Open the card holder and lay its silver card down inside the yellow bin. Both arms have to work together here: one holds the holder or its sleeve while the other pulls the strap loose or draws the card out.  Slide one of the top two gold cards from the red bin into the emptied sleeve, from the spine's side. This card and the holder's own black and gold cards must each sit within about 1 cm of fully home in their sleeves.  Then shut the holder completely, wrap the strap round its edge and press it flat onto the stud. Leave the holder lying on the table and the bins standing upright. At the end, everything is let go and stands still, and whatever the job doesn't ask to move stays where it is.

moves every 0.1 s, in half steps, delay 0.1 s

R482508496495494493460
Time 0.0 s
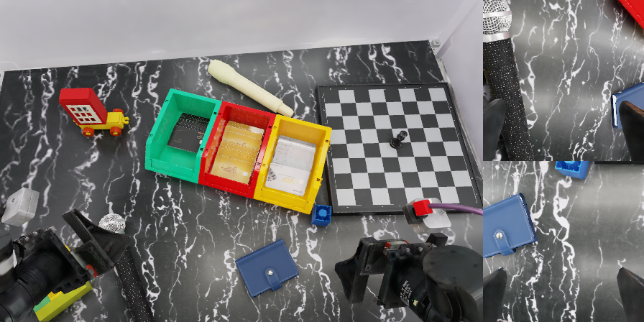C566 R545653271472568568595528511087 L441653277525568569580445524088

R465516493489488487460
R443526489482478476461
R432524492481476472489
R426512497485478470493
R424506501488478473500
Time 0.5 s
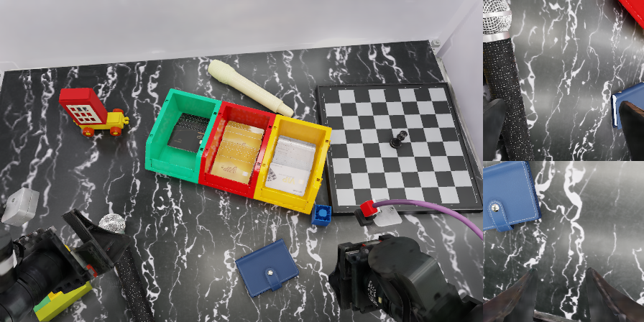C566 R536662267473581553596517523039 L441653277525568569580445524088

R426506499488478473500
R428506501488480473500
R449500505492488481500
R459504504496490484500
R470506503497494488500
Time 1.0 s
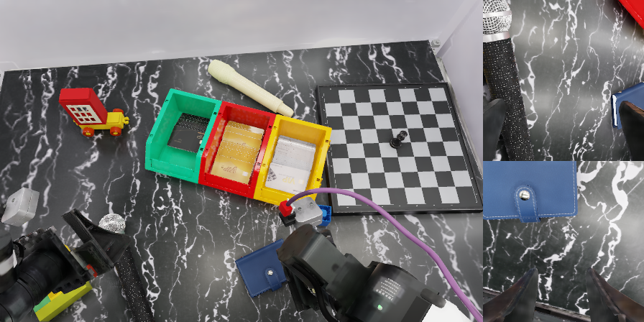C566 R523668265481591537593504537039 L441653277525568569580445524088

R466506501499492490500
R466508503499494490500
R475498506503496494500
R479494510
R483494512506502501500
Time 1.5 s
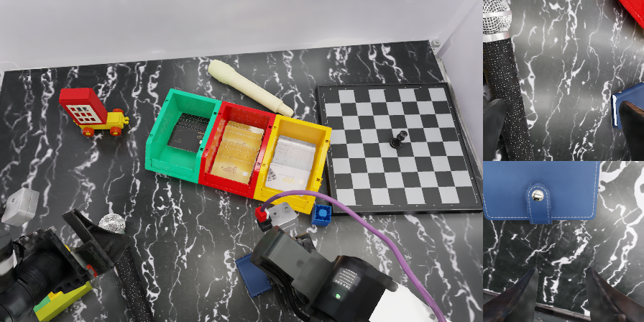C566 R519672263486594531591500542039 L441653277525568569580445524088

R483498512508502503500
R483502512508502503500
R481504512508502503500
R483508510508502503500
R489508509506504501500
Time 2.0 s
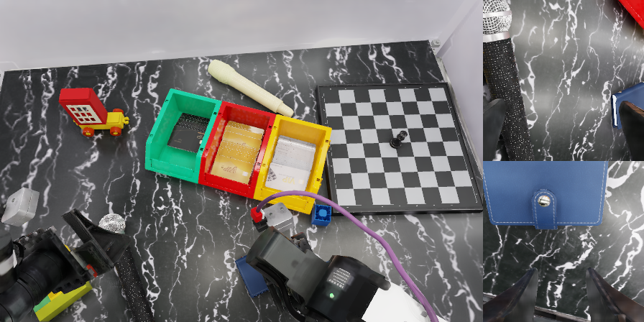C566 R517673263485594532590500543039 L441653277525568569580445524088

R493506507506504501500
R497502508506504499500
R499502506506504499500
R499502506504502498500
R500502504
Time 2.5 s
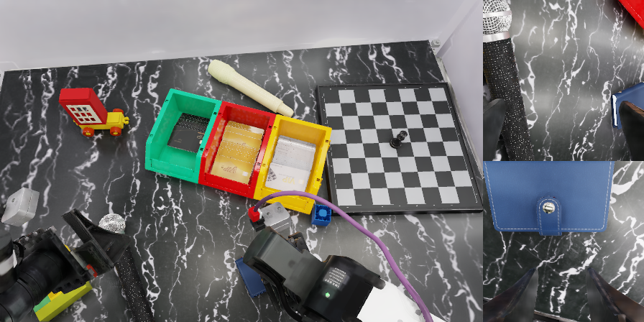C566 R516674264484593533590501543039 L441653277525568569580445524088

R500502504
hold
hold
hold
hold
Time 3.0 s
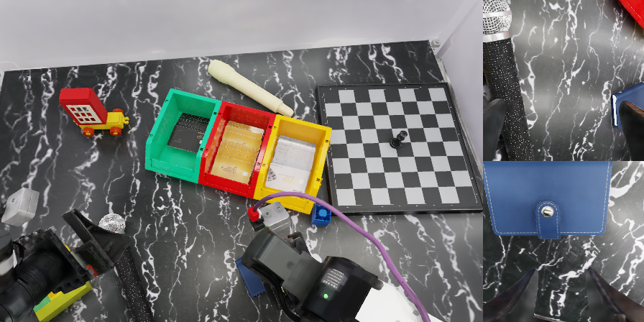C566 R516674264485593534591499542039 L441653277525568569580445524088

hold
R492512503490502495500
R481522508481502490500
R470530515473502487500
R458522520467502491500
R458512518466502495500
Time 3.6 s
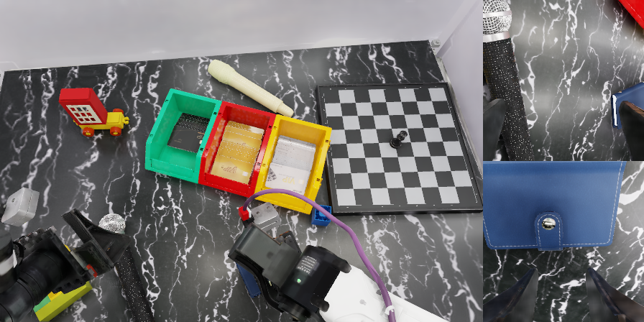C566 R513681265492596527591495542039 L441653277525568569580445524088

R468508515468504495500
R479504506472502495500
R490494499480500496500
R496486496486500501500
R498480498490500503500
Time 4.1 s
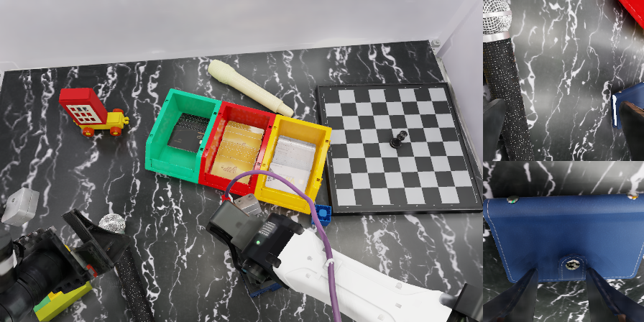C566 R508685268498599514591496541039 L441653277525568569580445524088

R498480500492500503500
R496480502494500503500
R496480504496500504500
R496490504
R500502500
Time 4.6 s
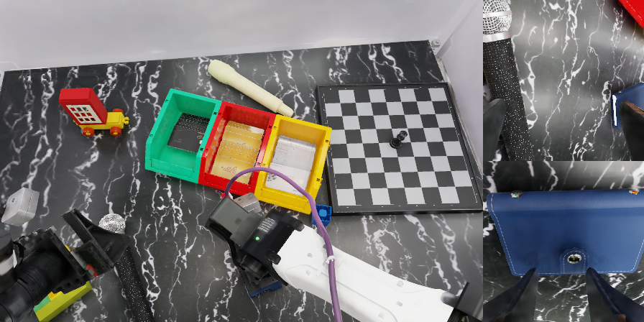C566 R508684268497599511592498540039 L441653277525568569580445524088

R502512498
R502518498
R502520498
R502524498
R504528498
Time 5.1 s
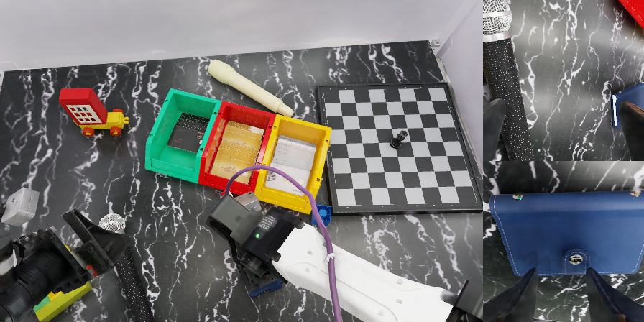C566 R507684268497599511592499540039 L441653277525568569580445524088

R504526496
R507524495
R509522495
R509520495
R509520495
R509520495
R509518495
R509518495
R509518495
R509518495
R509520495
R509520495
R509518495
R509520495
R504504498502498502500
R500488500505498507500
R498478502507498509500
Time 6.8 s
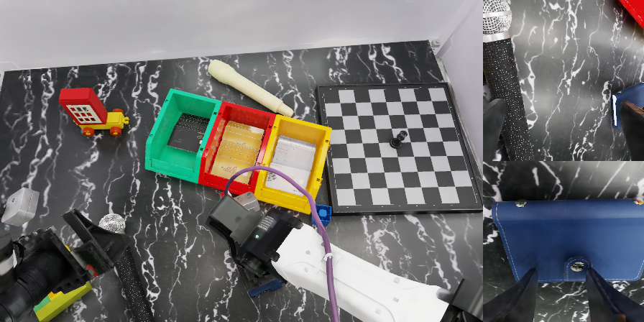C566 R507685268496599511592499540039 L441653277525568569580445524088

R496468504509498511500
R498470504507500511500
R498470504507500509500
R508476505504496504500
R519484508500492498500
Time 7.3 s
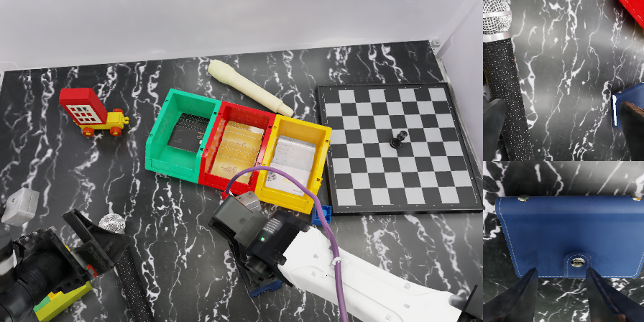C566 R507684268493599513591501540039 L441653277525568569580445524088

R529488509497490494500
R536490505495490491500
R528490501495490493500
R518490498494492495500
R508490497496494498500
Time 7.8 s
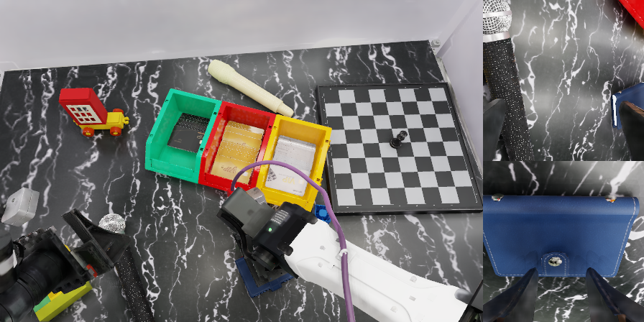C566 R511684270495599511590500544039 L441653277525568569580445524088

R504490496
R502492498
R502490498
R502490500
R500492500
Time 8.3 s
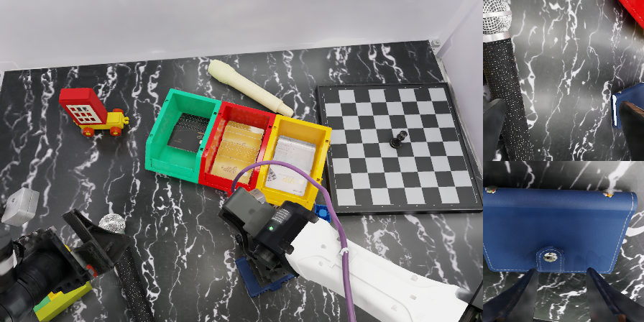C566 R512683269496600509589499546039 L441653277525568569580445524088

R496492504
R493498505
R493506505
R496514504
R498520502
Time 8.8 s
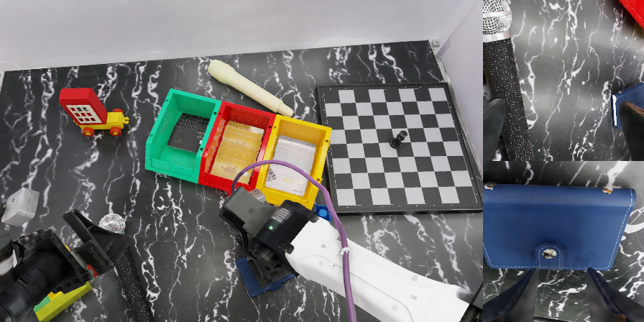C566 R512683269497600509589499546039 L441653277525568569580445524088

R498520502
R498526500
R502532498
R504532496
R507530495
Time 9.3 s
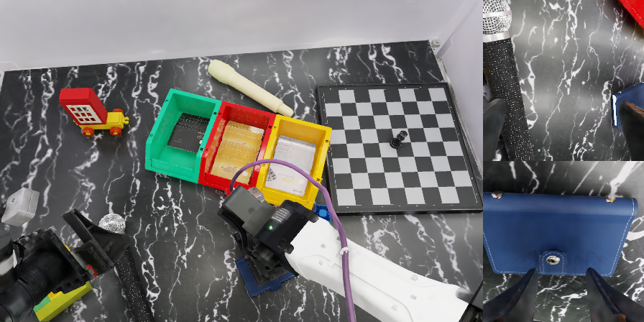C566 R511683270495599510589500546039 L441653277525568569580445524088

R509526493
R507524493
R509524493
R509524493
R509520493
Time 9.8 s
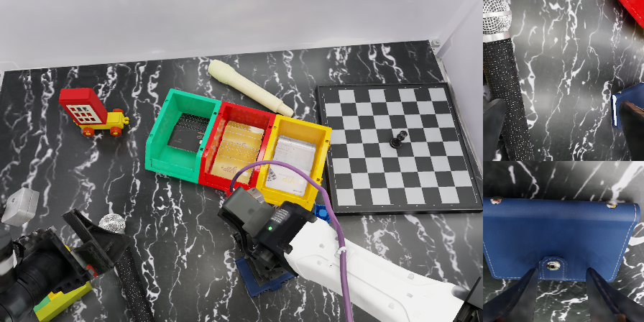C566 R511685270495599510589500546039 L441653277525568569580445524088

R504512496
R502510498
R502510498
R502510498
R502510498
R502510498
R502510498
R502510498
R502510498
R502510498
R502510498
R500498500502500502500
R498488502506500505500
R498488502506500505500
R498488502506500505500
R494490501502502502500
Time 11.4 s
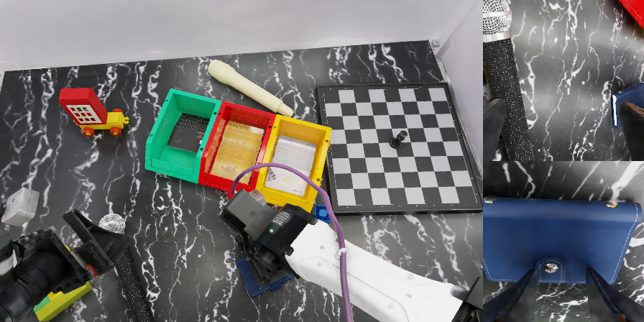C566 R512686270495599510589500546039 L441653277525568569580445524088

R490492503500504500500
R486492503500506498500
R482494502498508496500
R482494502498508496500
R486492505500508498500
R486496505502506502500
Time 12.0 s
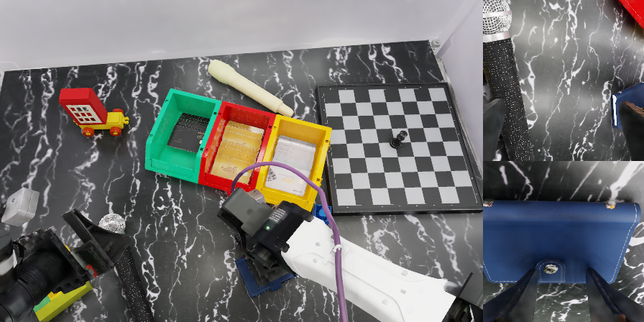C566 R512686270497600509590499544039 L441653277525568569580445524088

R486502505502506502500
R486506505502506502500
R486510505502506502500
R486510505502506502500
R486510505502506502500
R486510505502506502500
R486510505502506502500
R486510505502506502500
R486510505502506502500
R486510505502506502500
R486510505502506502500
R486510505502506502500
R486510505502506502500
R486508505502506502500
R486510505502506502500
R486510505502506502500
R486510505502506502472
R486510505502506502472
R486510505502504502477
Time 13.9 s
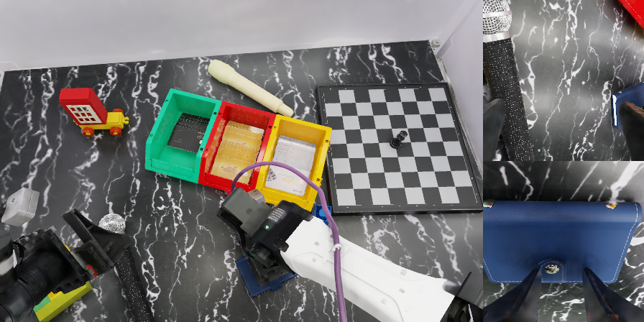C566 R511686270496600509590500544027 L441653277525568569580445524088

R493510505504504498491
R493510505504504498491
R493510505502504498491
R493510505
R493510505
R493510505
R493510505
R493510505
R493510505
R493510505
R493510505
R493510505
R493510505
R493510505
R493510505
R493510505
R493510505
R493510505
R493510505
R493510505
R489492509508504505490 L515506493508514503460
R487472513511504509490 L529510487516526505460
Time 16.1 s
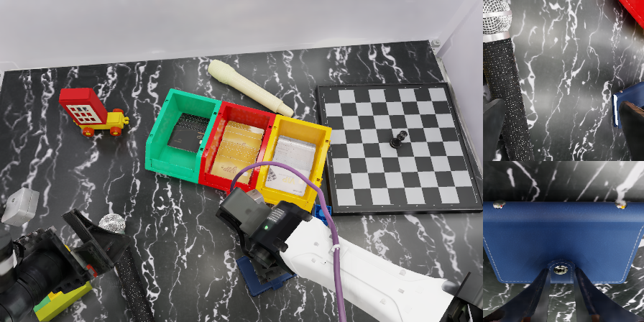C566 R511686270496600509590500543020 L441653277525568569580445524082

R485462515515504511490 L540516482523540508460
R482450516517504516490 L550514479529550509460
R476452500515508513490 L554508483535554509460
R472454481511512509490 L556504485537556510469
R470460453504518502490 L555502487539556510491
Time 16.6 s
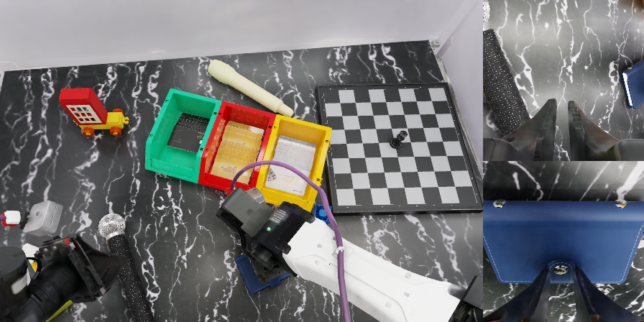C566 R509685270493599511591501542020 L447658273536563569585448503004

R470466431500522496490 L555500487539558510500
R474468429497524494490 L553502487539558510500
R482468434497526492490 L556502485539558510500
R492468461498520496490 L556502483539558508500
R496468482502516498490 L556502481541558508500
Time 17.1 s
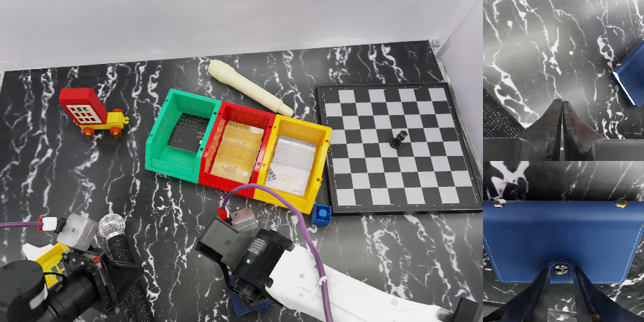C566 R504684259497600509594500534020 L455661269553554565584455469000

R498468496504510500490 L554500481541558508500
R498468500504506500490 L554502481541558508500
R498476500506504501490 L554502481539560508500
R498484500 L554504479539560508500
R496492502 L554508477537560508500
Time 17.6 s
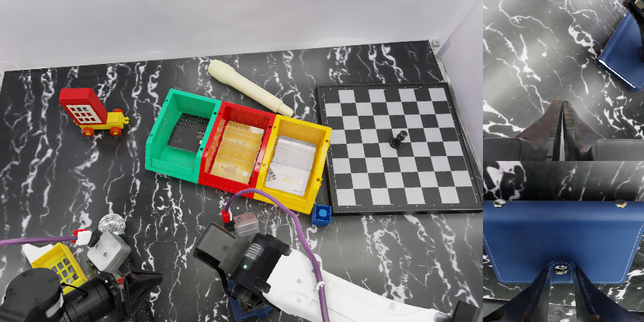C566 R504684258499600508596498528020 L463663266569546555571468437000

R496498502 L555510473539558508500
R496506500 L555508473540558506500
R498512500 L555508473540558506500
R498510498 L555514475536552503500
R498504500 L552518479532544501500
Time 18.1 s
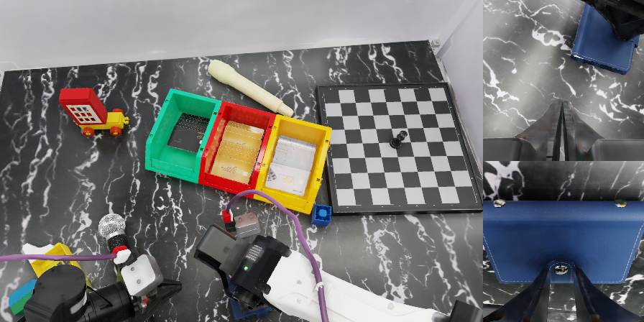C566 R504686258499600510596499528020 L472666262581543539549485414000

L546520480528536499500
L536514485524528496500
L531504493521520494500
L524500496517514492500
L522504496513512491500
